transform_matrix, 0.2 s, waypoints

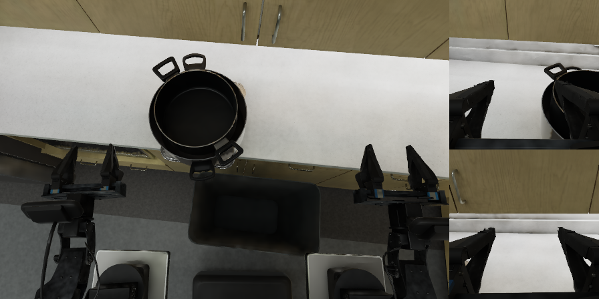R 309 -294 460, 100 -2 -3, -2 -100 -3, 73. L 313 313 434, 99 6 -11, 6 -100 -1, 72. Camera 181 12 970, 25 3 -97, 1 -100 -3
right matrix: 0.028 -0.017 0.999 0.309 -0.028 -0.999 -0.016 -0.294 0.999 -0.027 -0.028 0.460; gripper: 0.073
left matrix: 0.115 0.059 0.992 0.313 -0.007 -0.998 0.060 0.313 0.993 -0.013 -0.115 0.434; gripper: 0.072

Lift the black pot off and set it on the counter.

right matrix: 0.435 0.147 0.889 0.353 -0.076 -0.977 0.199 -0.205 0.897 -0.154 -0.413 0.420; gripper: 0.060
left matrix: 0.513 -0.021 0.858 0.376 -0.012 -1.000 -0.018 0.283 0.858 -0.001 -0.513 0.379; gripper: 0.053
